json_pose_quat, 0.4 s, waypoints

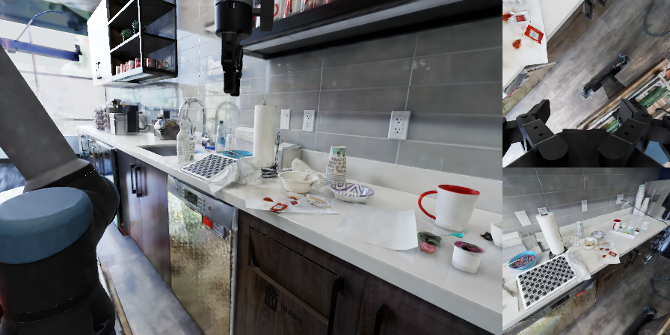R 328 7 329, 1 1 -100, -67 -75 -1, 85. Camera 18 -437 287, 62 75 -22, 77 -63 4
{"arm": {"position": [0.328, 0.007, 0.329], "rotation": [0.005, -0.934, 0.357, -0.001], "gripper": 0.085}}

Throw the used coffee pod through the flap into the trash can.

{"arm": {"position": [0.357, -0.015, 0.326], "rotation": [0.005, -0.907, 0.421, -0.002]}}
